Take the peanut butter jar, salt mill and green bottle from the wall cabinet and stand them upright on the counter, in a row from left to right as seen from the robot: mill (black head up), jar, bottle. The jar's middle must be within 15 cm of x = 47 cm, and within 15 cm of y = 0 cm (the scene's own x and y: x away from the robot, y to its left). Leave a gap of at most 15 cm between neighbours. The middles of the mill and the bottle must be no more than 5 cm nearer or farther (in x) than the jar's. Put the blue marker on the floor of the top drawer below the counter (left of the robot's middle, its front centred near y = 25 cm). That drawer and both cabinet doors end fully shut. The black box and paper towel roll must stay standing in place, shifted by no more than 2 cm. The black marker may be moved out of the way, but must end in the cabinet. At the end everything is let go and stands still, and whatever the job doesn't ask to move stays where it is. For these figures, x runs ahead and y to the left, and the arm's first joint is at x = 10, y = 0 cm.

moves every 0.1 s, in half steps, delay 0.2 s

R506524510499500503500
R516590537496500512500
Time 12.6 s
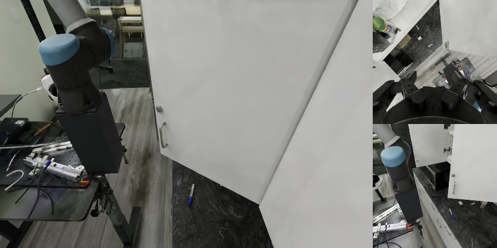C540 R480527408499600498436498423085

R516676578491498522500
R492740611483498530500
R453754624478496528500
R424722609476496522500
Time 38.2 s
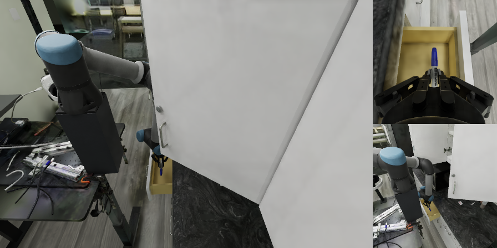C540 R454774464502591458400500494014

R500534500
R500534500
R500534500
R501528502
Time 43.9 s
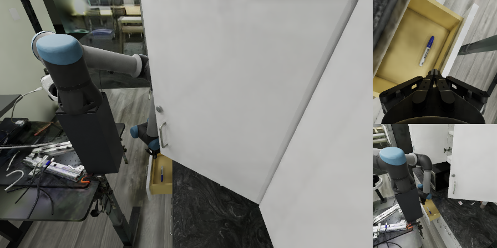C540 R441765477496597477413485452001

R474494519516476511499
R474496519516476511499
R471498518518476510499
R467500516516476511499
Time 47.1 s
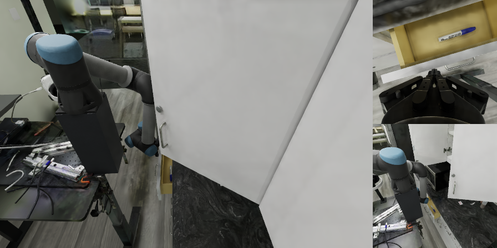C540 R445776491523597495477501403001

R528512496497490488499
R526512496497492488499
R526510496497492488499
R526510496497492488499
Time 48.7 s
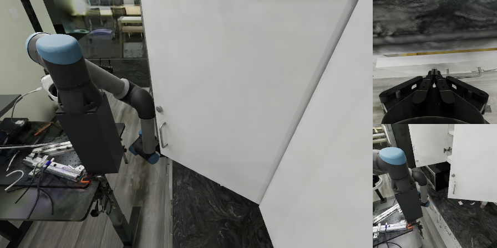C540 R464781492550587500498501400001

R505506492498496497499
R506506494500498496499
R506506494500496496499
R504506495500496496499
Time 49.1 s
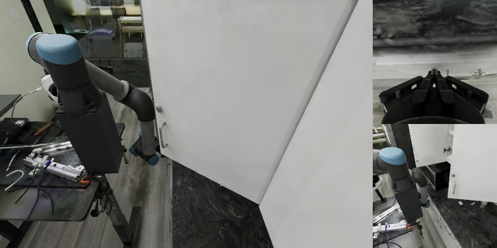C540 R466781492553585501501500400001

R503506493
R503506493500498496499
R503504493
R501504494501498497499
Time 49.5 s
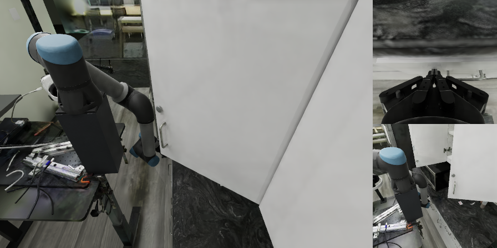C540 R468781492555583502504500400001

R500504493
R501504494
R501504494
R501504494499500498499
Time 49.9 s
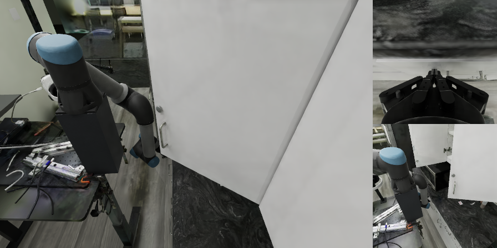C540 R469781492556583503505501400001

R501506494
R503506493
R501506494
R501504494
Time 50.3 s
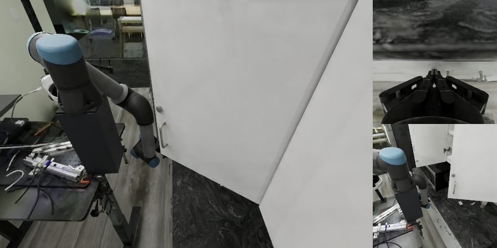C540 R470782492557582503505500400001

R501504494498498501499
R500504493
R498504494
R497504495
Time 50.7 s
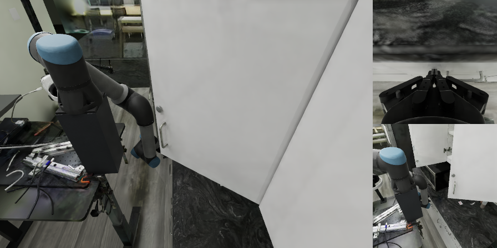C540 R471782492557582503506500400001

R497504495
R497504495
R498504497
R496502498
hold
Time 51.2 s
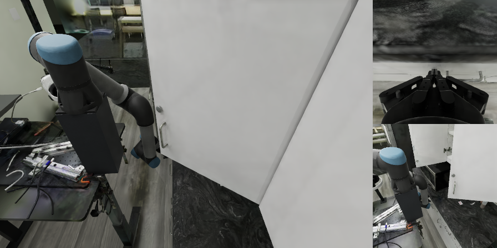C540 R471782492557582503506500400001

hold
hold
hold
R506500501
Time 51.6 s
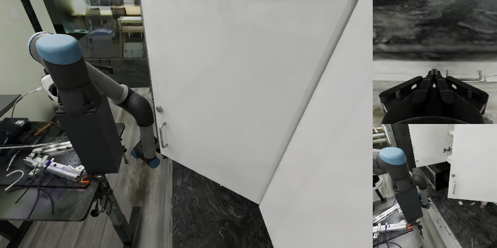C540 R471782492557582503506500400001

R510500501
R507500500
hold
R490496499500500500514
R483490499500500500513
R483490499500500500512
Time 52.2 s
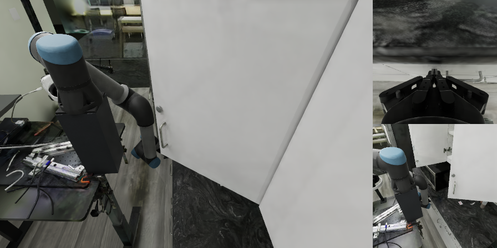C540 R472782492557582503506500400002

R485486502502500499515
R485482502502500499515
R481476503502500499540
R481472503500500500540
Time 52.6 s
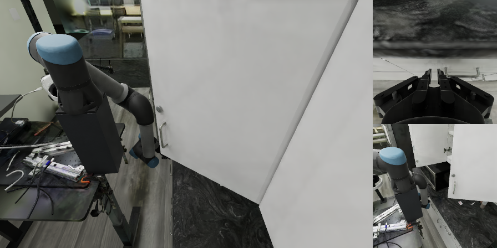C540 R468781491557582503506500400022

R482472505500500500540
R482470505500500500530
R482472505501500497517
R486476504
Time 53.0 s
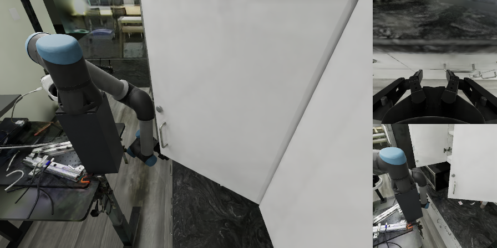C540 R464777490556582503506500400064

R494486506
R502492506
R503496505
R503496505
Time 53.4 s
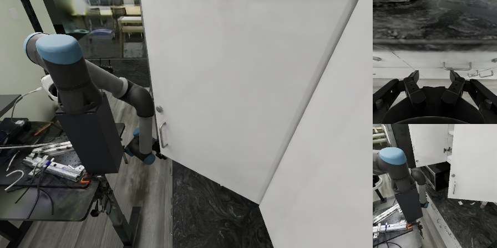C540 R461774490557582503506499400074

R503496505
R503496505
R502496503
hold
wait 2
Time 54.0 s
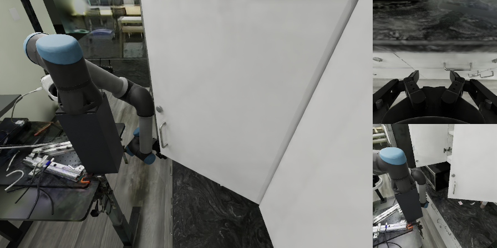C540 R462773491557582503506500400074

hold
R502498499499500503500
R504490491497502507500
R505478482494504513500
R505462471492506517500
R504448462491506522500
R499436453490506525500
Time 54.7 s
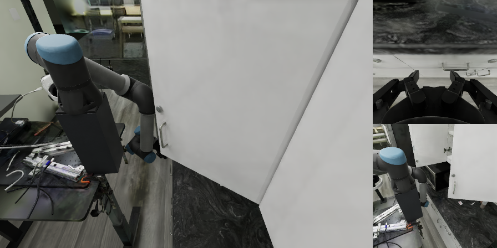C540 R462770489553585500504498400074

R494424449489508528500
R489416448489508528500
R482414450491510527500
R480420453493508523500
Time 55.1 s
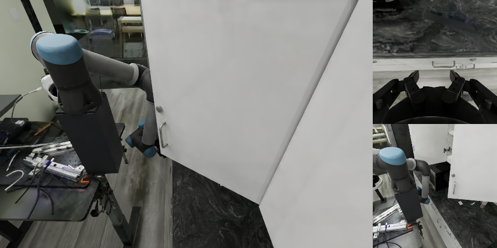C540 R462759481540592493501492400074

R479434463497506518500
R485456476499504513500
R493482488500502507500
R498496497
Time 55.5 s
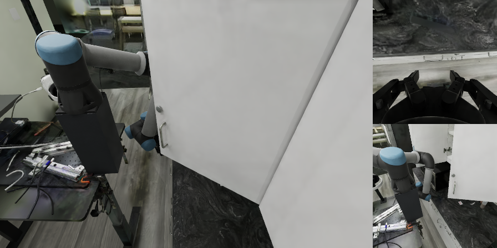C540 R458745473527596488498488401074

hold
hold
hold
hold
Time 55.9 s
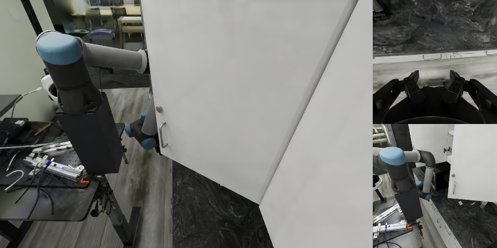C540 R458743472525596487497488401074

R507494503502500499500
R532474510501502494500
R570440522505502490500
R609402531507504484500
R641366532511504479500
R666334528510506475500
R682302515511508469500
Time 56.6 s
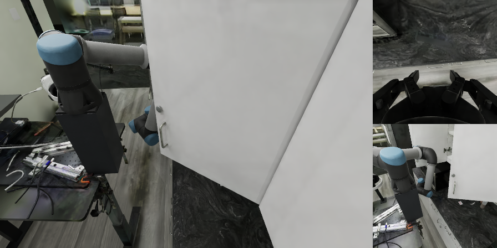C540 R471732476531595490495491401074

R690272498509510466500
R688246476509512461500
R620330477506508475500
R610318461505508473500
